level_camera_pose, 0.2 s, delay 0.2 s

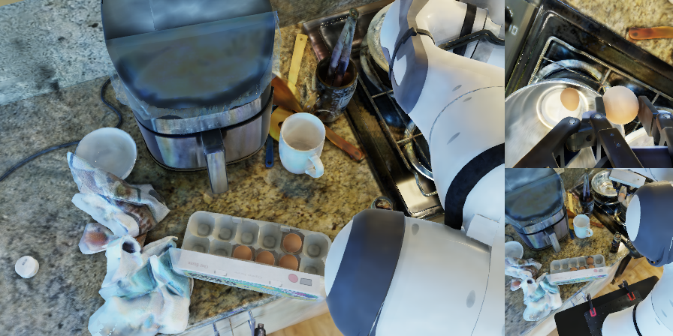R 318 844 519, -3 100 2, -73 -3 68, 36. Camera 1070, 0 91 42, 100 0 0
R580711380497600502427497568036

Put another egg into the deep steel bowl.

R609712383499600500421499561035
